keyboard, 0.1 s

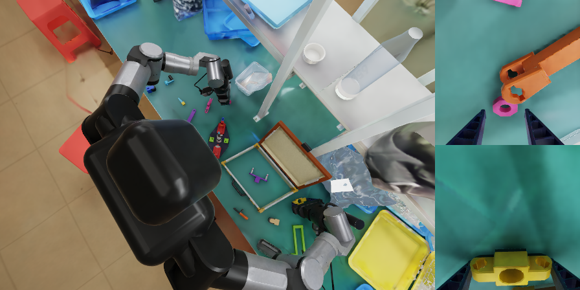R 397 1030 -44, -6 98 20, -96 0 -28, 72. L 57 1024 486, 21 98 -2, 9 0 100, 39. Camera 1044, 0 97 23, 100 0 0

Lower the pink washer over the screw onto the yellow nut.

R> x41 L> f2
